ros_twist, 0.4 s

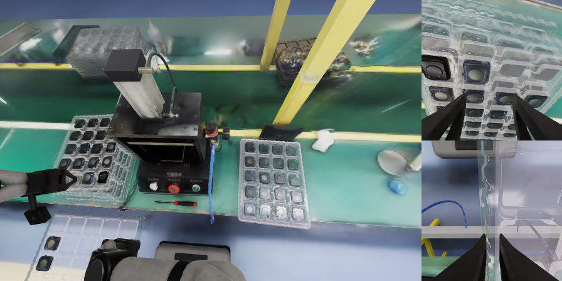R 254 91 69, -1 -1 -100, 1 100 -1, 12. L 442 337 138, 27 5 -96, -21 98 0, 47. Camera 350 -176 671, 43 7 -90, 6 -100 -5

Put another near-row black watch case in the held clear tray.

right_twist: {linear: {x: 0.000, y: 0.000, z: 0.000}, angular: {x: 0.00, y: 0.00, z: 0.00}}
right_gripper: {position: 0.000}
left_twist: {linear: {x: 0.048, y: -0.005, z: -0.063}, angular: {x: 0.00, y: 0.00, z: -0.27}}
left_gripper: {position: 0.047}
